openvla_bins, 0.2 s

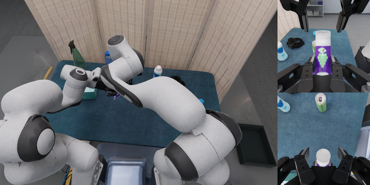R -45 -47 927, 14 49 86, 8 86 -50, 62. L -101 -17 972, 87 28 41, -1 83 -56, 29. Camera 1108, 2 -56 -83

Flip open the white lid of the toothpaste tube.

127 131 133 127 128 128 64 128 128 128 128 128 128 0
